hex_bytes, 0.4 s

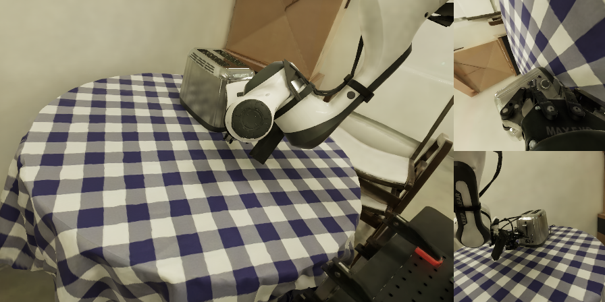R 120 370 712, 10 48 87, -43 81 -40, 48. Camera 426, 12 56 82, 98 -22 0

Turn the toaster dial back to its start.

80280681680080080073B
